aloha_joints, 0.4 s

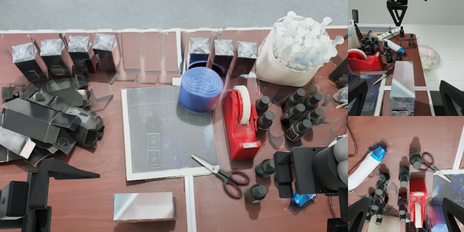R joints -5 74 -7 -141 -24 -51 -92, 312 -180 222, 1 0 -100, -1 100 0, 89. L joints -5 90 -43 -114 48 -44 -60, 278 166 231, 2 -99 -15, -100 -3 1, 89. Camera 228 63 745, 36 -5 -93, -3 -100 4
[-0.090, 1.572, -0.759, -1.991, 0.842, -0.773, -1.043, 0.99, -0.084, 1.288, -0.119, -2.465, -0.415, -0.883, -1.597, 0.99]

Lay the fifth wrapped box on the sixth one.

[-0.120, 1.624, -0.770, -2.015, 0.873, -0.780, -1.054, 1.00, -0.084, 1.288, -0.119, -2.465, -0.415, -0.883, -1.597, 0.99]
